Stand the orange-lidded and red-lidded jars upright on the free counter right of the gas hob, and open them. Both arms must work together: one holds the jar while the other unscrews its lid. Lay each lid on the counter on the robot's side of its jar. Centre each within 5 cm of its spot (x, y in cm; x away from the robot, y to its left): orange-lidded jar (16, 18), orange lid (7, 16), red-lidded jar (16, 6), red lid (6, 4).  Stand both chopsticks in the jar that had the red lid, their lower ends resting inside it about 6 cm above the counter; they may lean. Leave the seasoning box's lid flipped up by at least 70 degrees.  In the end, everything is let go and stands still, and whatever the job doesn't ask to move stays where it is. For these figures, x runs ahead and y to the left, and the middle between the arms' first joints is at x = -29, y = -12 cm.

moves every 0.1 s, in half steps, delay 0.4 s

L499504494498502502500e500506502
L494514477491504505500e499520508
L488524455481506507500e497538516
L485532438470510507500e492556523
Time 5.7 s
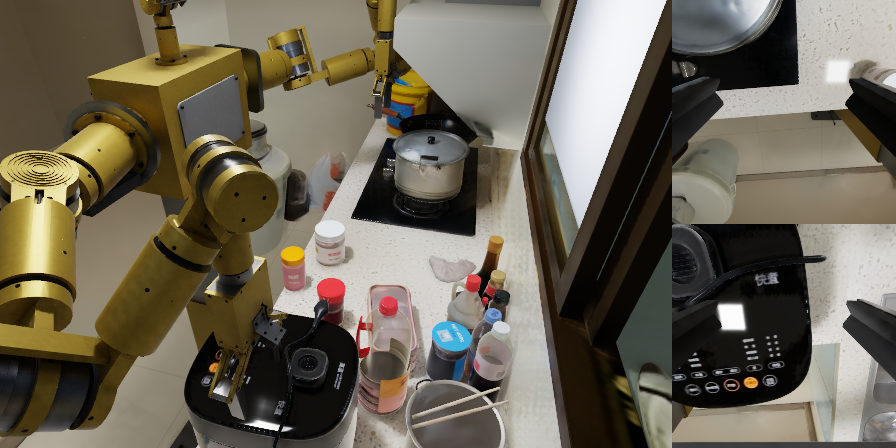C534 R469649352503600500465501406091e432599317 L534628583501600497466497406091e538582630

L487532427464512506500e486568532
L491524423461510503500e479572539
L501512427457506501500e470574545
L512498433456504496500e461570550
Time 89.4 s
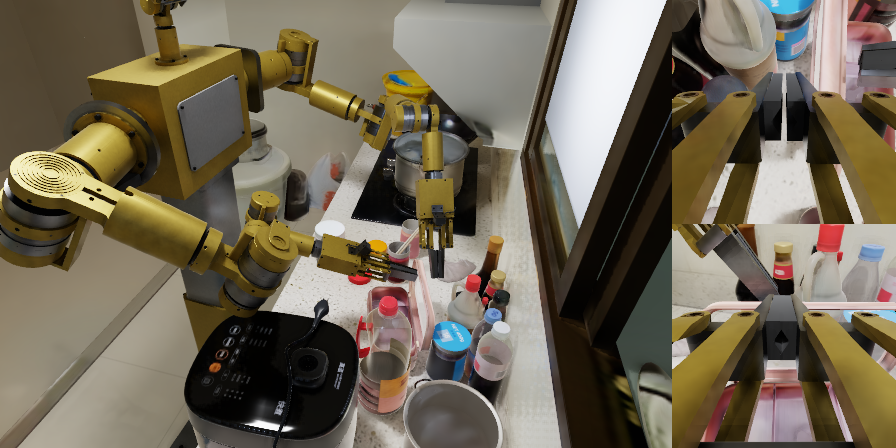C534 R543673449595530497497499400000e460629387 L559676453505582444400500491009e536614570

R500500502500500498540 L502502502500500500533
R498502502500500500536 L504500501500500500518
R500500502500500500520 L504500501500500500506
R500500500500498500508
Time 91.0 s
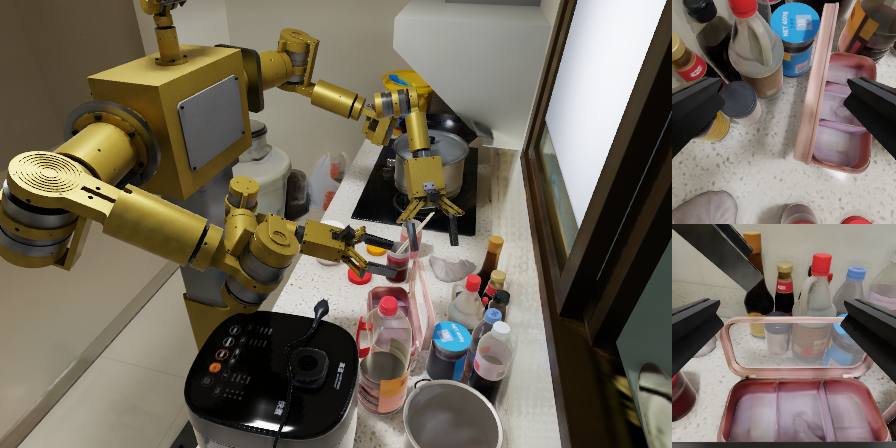C534 R535664450596529498498500400089e460628387 L557665456513577438402500480089e538616579

hold
hold
hold
hold
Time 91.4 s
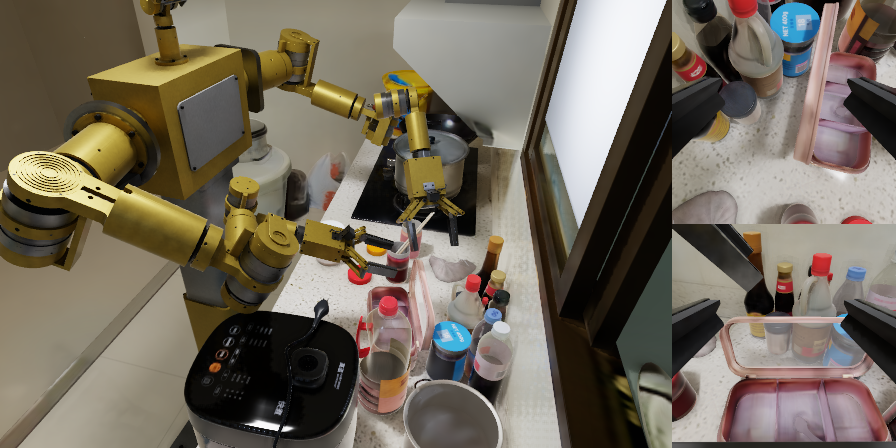C534 R535664450596529498498500400089e460628387 L557665456513577438402500480089e538616579

done
